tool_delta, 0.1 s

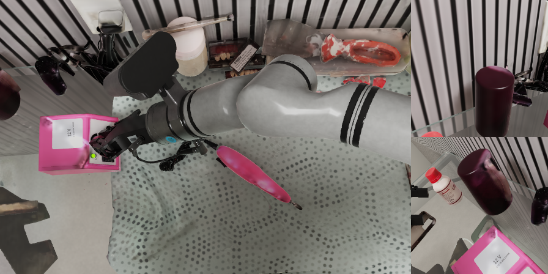R -189 678 133, -74 67 -1, 45 51 73, 15. L -410 636 95, 34 57 75, 91 -1 -41, 66. Camera 733, -5 98 20, 100 5 0

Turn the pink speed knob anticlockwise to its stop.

R501500499500500452498
